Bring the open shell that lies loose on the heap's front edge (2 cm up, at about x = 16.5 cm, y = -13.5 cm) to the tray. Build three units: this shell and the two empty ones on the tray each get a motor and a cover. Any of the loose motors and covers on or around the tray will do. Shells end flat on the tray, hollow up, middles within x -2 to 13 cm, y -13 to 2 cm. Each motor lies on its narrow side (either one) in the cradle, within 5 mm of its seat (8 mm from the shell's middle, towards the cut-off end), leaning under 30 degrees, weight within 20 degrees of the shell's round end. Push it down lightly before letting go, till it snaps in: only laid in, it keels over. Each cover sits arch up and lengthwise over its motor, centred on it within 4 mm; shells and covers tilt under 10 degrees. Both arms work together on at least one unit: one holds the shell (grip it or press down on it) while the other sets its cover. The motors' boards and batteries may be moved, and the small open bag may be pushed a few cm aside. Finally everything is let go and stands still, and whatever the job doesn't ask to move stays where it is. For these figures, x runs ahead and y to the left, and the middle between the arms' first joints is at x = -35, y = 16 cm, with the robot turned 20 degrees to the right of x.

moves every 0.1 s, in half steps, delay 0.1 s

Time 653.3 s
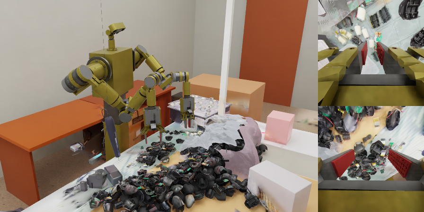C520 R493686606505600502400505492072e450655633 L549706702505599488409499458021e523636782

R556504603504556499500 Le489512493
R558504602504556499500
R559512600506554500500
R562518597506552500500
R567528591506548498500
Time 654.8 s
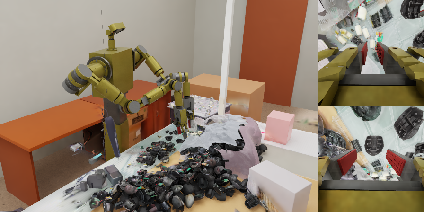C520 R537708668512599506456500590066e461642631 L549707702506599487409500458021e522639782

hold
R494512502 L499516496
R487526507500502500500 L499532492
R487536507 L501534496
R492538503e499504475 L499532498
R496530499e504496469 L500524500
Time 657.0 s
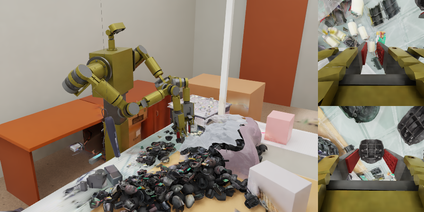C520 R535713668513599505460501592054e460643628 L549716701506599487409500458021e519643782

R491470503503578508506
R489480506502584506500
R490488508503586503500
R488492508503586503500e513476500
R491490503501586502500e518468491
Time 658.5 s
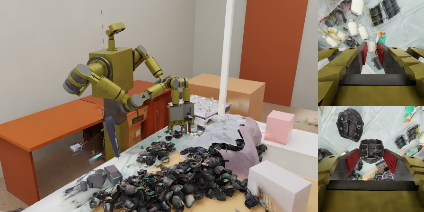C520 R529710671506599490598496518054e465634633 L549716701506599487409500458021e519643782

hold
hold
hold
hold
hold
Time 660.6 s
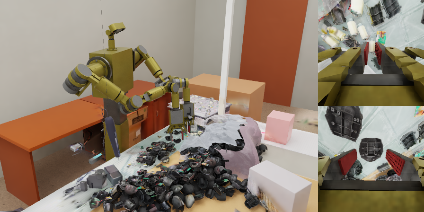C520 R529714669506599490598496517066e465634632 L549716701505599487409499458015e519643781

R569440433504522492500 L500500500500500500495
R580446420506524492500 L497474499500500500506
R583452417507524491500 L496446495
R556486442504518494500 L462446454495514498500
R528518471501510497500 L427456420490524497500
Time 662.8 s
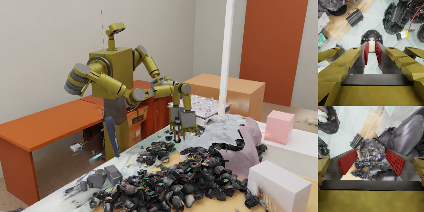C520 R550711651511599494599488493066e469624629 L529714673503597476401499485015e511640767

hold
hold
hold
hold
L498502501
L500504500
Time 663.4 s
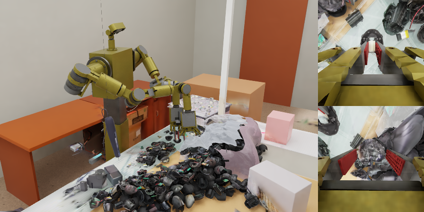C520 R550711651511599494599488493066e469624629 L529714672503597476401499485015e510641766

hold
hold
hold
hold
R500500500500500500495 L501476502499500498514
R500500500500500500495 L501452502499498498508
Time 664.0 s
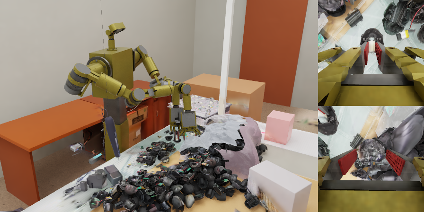C520 R550711651511599494599488493065e469624629 L528713673503597476401499485017e510641768

R500500500500500500492 L541450526494482496505
R500500500500500500492 L581456549489468493505
R500500500500500500492 L597472563487462492505
R500500500500500500492 L602484565485460493505
R499476503500496500492 L601492568485462493505
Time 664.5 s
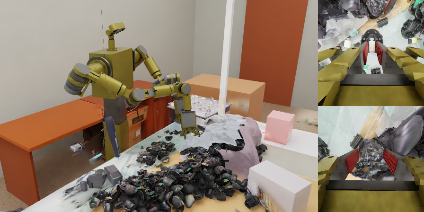C520 R550711651512599494599488493054e469624629 L548702685516594469409502458018e515646779

R498454505500492500495 L601494568483462493505
R489464523499452504495 L565516545489476498505
R479480542500414506506 L530536523496488499505
R475492547499410504500 L510522509497496499505
R475498547499408504500 L501506504500500500505
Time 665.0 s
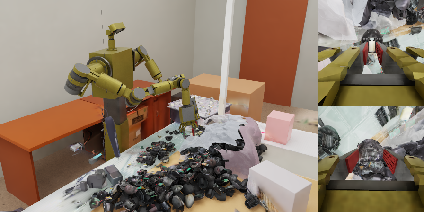C520 R546704659510599499592491538054e469623628 L563705695526590465420500440018e516653791

R473502550501408504500 L500500500500500500505
R473500550503408501500 L499500498500500500505
R475500547504406499500 L498500501500500500505
R475502547504406499500 L498500501500500500505
R473502550505408496500e494518513 L500502500500500500505
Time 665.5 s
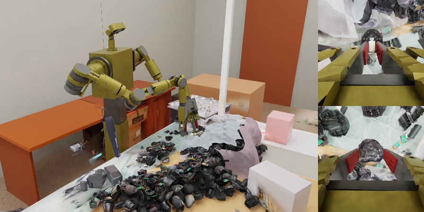C520 R539704672506600507524491597054e469624628 L563706695526590465420500440018e516653792

R474500552506408494500e492522513 L500500500500500500505
R472504553506410494500 L500500500500500500505
R473506550506408492500 L500500500500500500505
R482522532504442494500 L500500500500500500505
R490538514503476497500e488530508 L500500500500500500505
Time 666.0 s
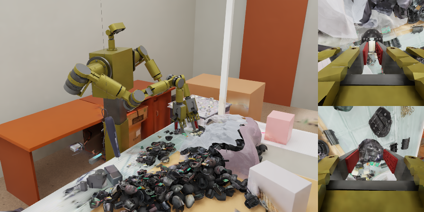C520 R532706685502599515442488581054e468627630 L563706695526590465420500440018e516653792

R496524506501488497500e492522507 L500500500500500500505
R498506505 L500500500500500500505
L500500500500500500505
L500500500500500500505
L500500500500500500505
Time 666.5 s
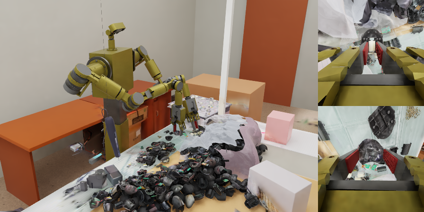C520 R531710686502599516435489575054e467631631 L563706695526590465420500440018e516653792

L500500500500500500505
R498514501 L500500500500500500505
R499528503 L500500500500500500505
R497530503 L500500500500500500505
R498528501 L500500500500500500505
R500520500 L500500500500500500505
R498512501 L500500500500500500505
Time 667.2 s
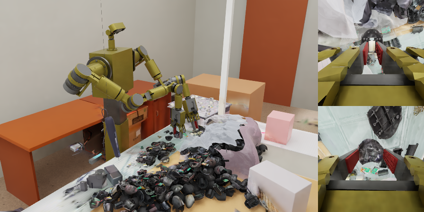C520 R531716687502599517435488576054e466633631 L563706695526590465420500440018e516653792

R498506501 L500500500500500500505
L500500500500500500505
L500500500500500500505
L500500500500500500505
R500500500501500502514 L500500500500500500505
R500500500501500502514 L500500500500500500505
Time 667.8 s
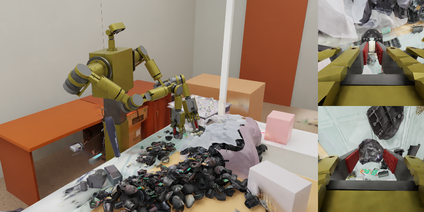C520 R531717687502599517435488575055e466633631 L563706695526590465420500440018e516653792

R502478499500500500510 L500500500500500500505
R502458499 L500500500500500500505
R505450466500464494500 L478496485504508501505
R508450433500428487500 L453494470510518503505
R511460418499420485500e499494445 L433488454512526504505
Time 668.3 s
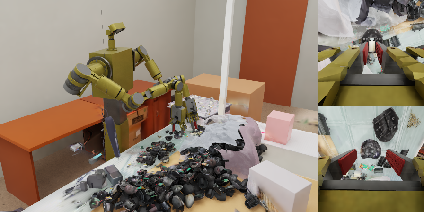C520 R531709683501599517420491559065e467630627 L560706693524591467417501444018e516652789

R512468415499416485500e496498448 L418486444515532505505
R510472420499418485500 L413492442515534505505
R509472418499420485500 L413494440513534506505
R505480437499440490500 L413502442511534507505
R505486454500464494500 L413508442509534507505
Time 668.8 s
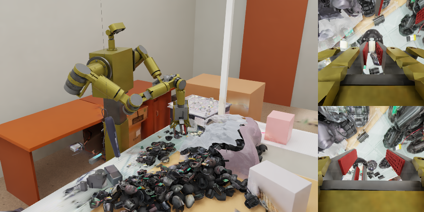C520 R533701661502599516401504485065e466628613 L538704679509596474404502472018e514642773

R503494480501482497500e499502496 L450534467506520504505
R502498495e499506509 L486554490503504501505
L496546501503500501505
L498524501500500500505
L500510500500500500505
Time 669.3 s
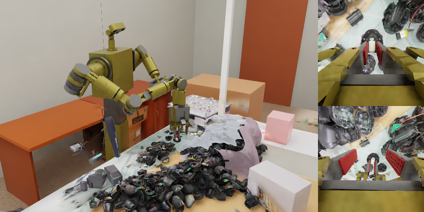C520 R534699656502599516404506473065e466627610 L528713673503597477401499484018e510640766

L500504500500500500505
L500500500500500500505
L500500500500500500505
L500500500500500500505
L500500500500500500495
L500500500500500500495
L500500500500500500495
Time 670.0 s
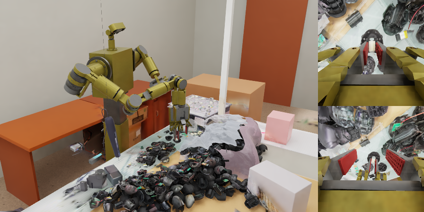C520 R534699657502599517404506473065e466627610 L528714672503597476401499484016e509640766

L500500500500500500495
L500500500500500500495
L500500500500500500495
L500500500500500500509
hold
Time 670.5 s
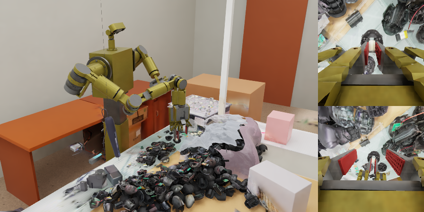C520 R534699657502599517404506473065e466627610 L528714672503597476401499484015e510640766

hold
hold
L500478500500500500514
L500456500
L502460499
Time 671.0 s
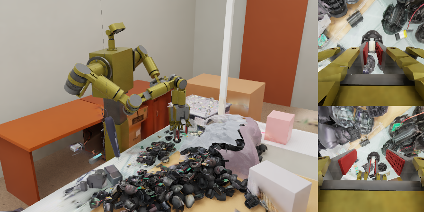C520 R534699657502599517404506473065e466627610 L528710673503597477401500485026e510639766

L502470499500500500492
L500484500500500500492
L499496498500500500493
hold
hold
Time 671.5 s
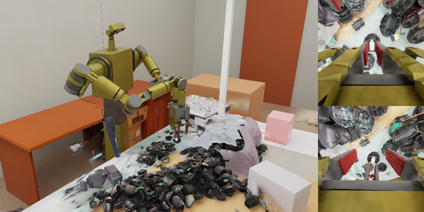C520 R534699657502599517404506473065e466627610 L529706673503597477401500485017e512638767

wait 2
L517496511497492499506
L533494522495486498506
L561494540492478494505
L583492555489468493500
L592490561487464494500
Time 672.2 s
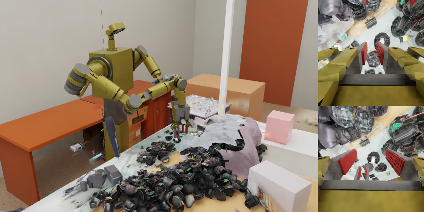C520 R534699657502599517404506473065e466627610 L538704678510596472404501471021e515641773

L594492562487464494500
L589494559485466495500
L587498560485466495500
L552518539490480497500
L521536516496494499500
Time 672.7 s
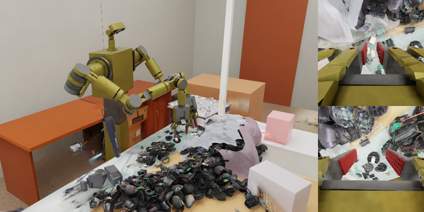C520 R534699657502599517404506473065e466627610 L562702694525591466419500442021e518650790

L507524508
L501506504e491510499
Le492506494
hold
hold
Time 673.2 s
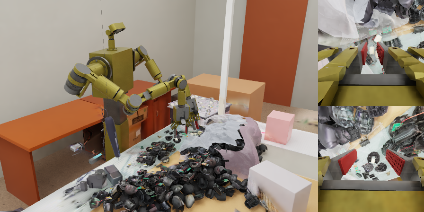C520 R534699657502599517404506473065e466627610 L563706695525590465420499440021e517653793

hold
L507516489
L513530478499502498500
L508528487
L501524497
L500518500
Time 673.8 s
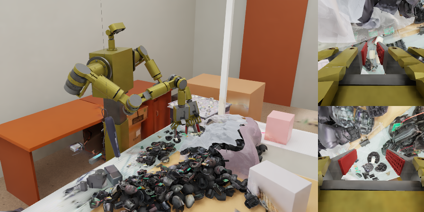C520 R534699657502599517404506473065e466627610 L565712693526590464419500441021e516653792

L500512500
L499510503
L497510503
L496506506
L494502508
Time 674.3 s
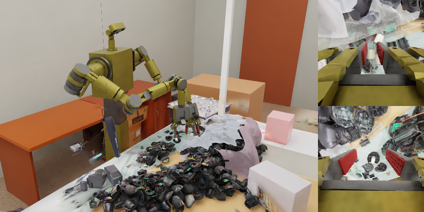C520 R534699657502599517404506473065e466627610 L565714693526590464419500441021e515655792

L498502505
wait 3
L501500502
L499500504
hold
hold
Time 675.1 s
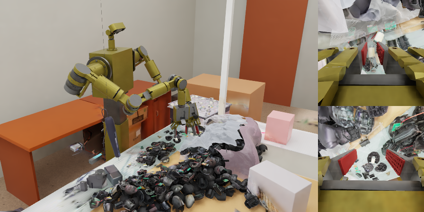C520 R534699657502599517404506473065e466627610 L564714694526590464419499441021e515655793

hold
hold
L500500500501500502495
L500498500501500502495
L500500500500500500492
L500500500500500500493
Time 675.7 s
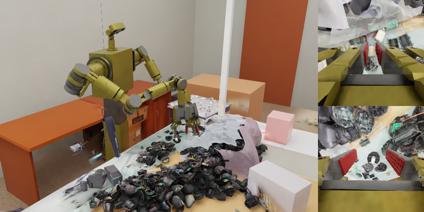C520 R534699657502599517404506473065e466627610 L564715694525590465419500441015e515655793

L500500500500500500494
L500498500500500500494
L498474501503502501495
L499450498503504501495
L476452492509542501506
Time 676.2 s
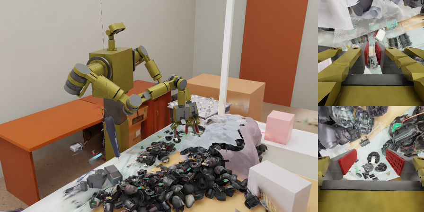C520 R534699657502599517404506473065e466627610 L564710695524591466419500442014e517651792

L450462490518580502500
L449470493514586503500
L448480491508588506500
L446486492503588508500
L446484492496586508500
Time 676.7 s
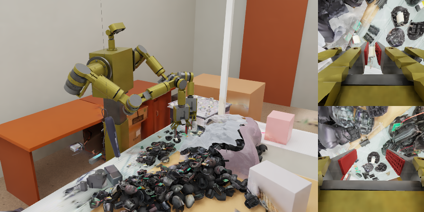C520 R534699657502599517404506473065e466627610 L550704693495595468401499515015e525638788

L444488492490586508500
L443490491484584510500
L464512494487554507500
L483530495493524505500
L491522499499510503500
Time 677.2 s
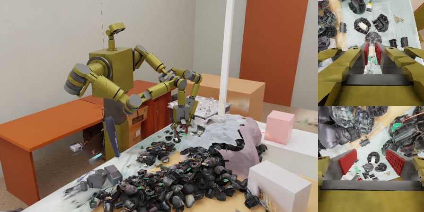C520 R534699657502599517404506473065e466627610 L537706691466590472436499577014e525627779

L497504499
hold
hold
hold
L491506493500502500509
L480512486
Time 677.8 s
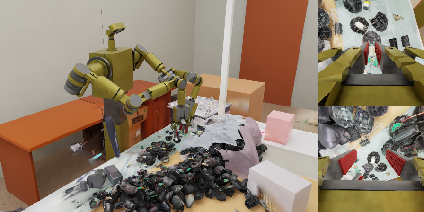C520 R534699657502599517404506473065e466627610 L536706690465590473436499577015e524627777

L477512483
L477514483500502500500
L483520487
L488526491e498506501
L492522496e501504504
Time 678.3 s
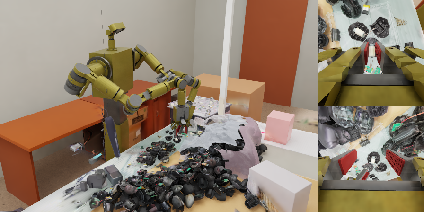C520 R534699657502599517404506473065e466627610 L531711686465590473437499577015e522628774

L499518503
L501510502
hold
hold
hold
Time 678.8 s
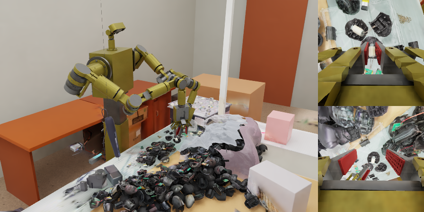C520 R534699657502599517404506473065e466627610 L531713686465590473437499577015e522628774

L500476500499502498514
L500452500499502498509
L524456508493536479505
L551464518488570462500
L556476520494580460500
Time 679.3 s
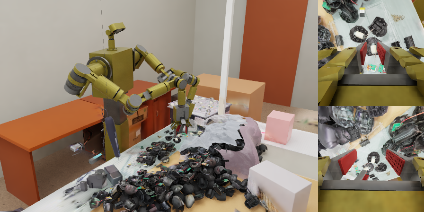C520 R534699657502599517404506473065e466627610 L535705687472593477462512592024e523625774

L556490520496584459500
L555494518499584462500e489480476
L556492520504584464500e486486473
L554496519508584469500
L555498518511584473500
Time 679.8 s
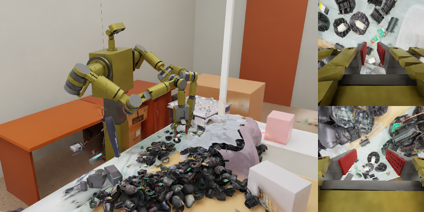C520 R534699657502599517404506473065e466627610 L550703693492599491540512591023e522618769

L536514512508554482500
L515534505506524492500e486526490
L506524504503510497500e489526493
L495506498
hold
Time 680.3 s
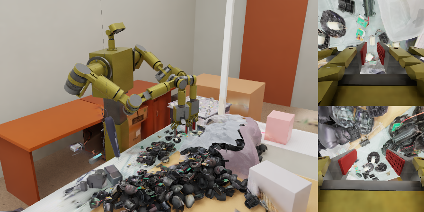C520 R534699657502599517404506473065e466627610 L556708696502600498571500571023e519618764

hold
hold
L503514503
L504526505500498500500
L502530506
L501532504
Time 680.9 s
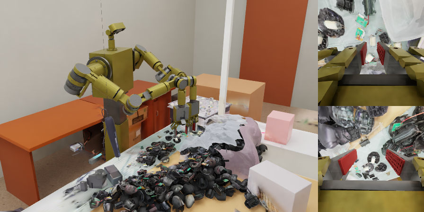C520 R534699657502599517404506473065e466627610 L557710696502600497570501571023e518619764

L501526502
L500520500
L500510500
Le499512503
Le499514503
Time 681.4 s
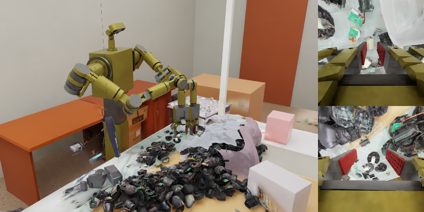C520 R534699657502599517404506473065e466627610 L558716697502600498570500572023e518620764

Le499512503
Le499512503
Le499512503
Le499512503
L500500500500498500495
L500500500500498500495
L500500500500500500492
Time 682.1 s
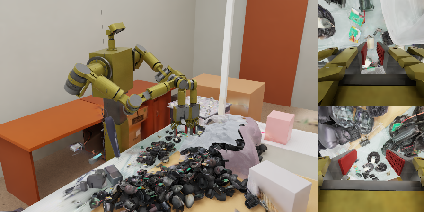C520 R534699657502599517404506473065e466627610 L558716697502600498570500572020e518620764

L500500500500500500493
L499500498500500500493e499512503
L500498500500500500494e499512503
L498478501500498500495e503506508
L497456499500498500495
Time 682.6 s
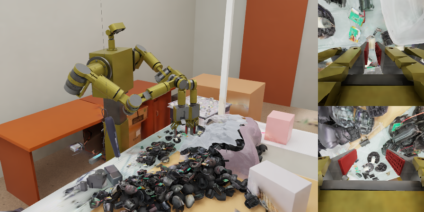C520 R534699657502599517404506473065e466627610 L557714697502600498569500572015e518622765

L476454492496460501506
L454460489493422505500
L445478488491418505500
L442490487494414506500
L440494487494412508500
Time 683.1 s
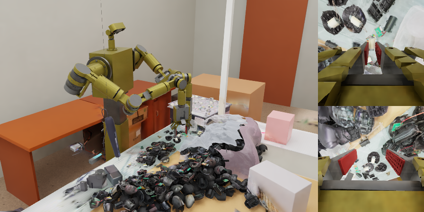C520 R534699657502599517404506473065e466627610 L547705694501600494519505598015e518628768

L440494487494414508500
L440494486494414508500
L440494486494412508500e485532505
L438492486493412511506e487526507
L443492491496412512500
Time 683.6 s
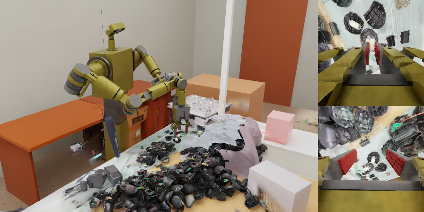C520 R534699657502599517404506473065e466627610 L530703690499599490435507576012e513639768

L443496489496414512506
L442498487496414512500
L463518492497446510500e494516508
L484536497499480504500
L497522503502490499500
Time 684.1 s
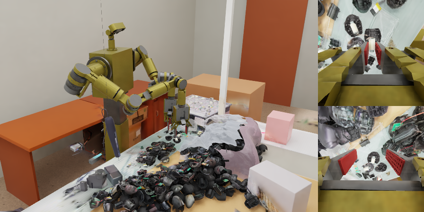C520 R534699657502599517404506473065e466627610 L517706688497599486401499517015e507646768

L501504502
hold
hold
hold
hold
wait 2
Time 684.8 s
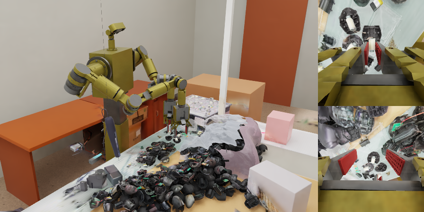C520 R534699657502599517404506473065e466627610 L517708688498599487401500515015e507647769

hold
L499504490499500503509
L497510480
L495512474
L494514472500498500500
L498518482
L501522491
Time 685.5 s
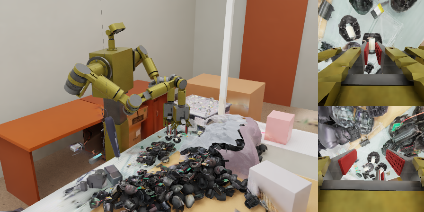C520 R534699657502599517404506473065e466627610 L516711683497599486401499514015e508644767

L501522496
L500518500
L498508501
hold
hold
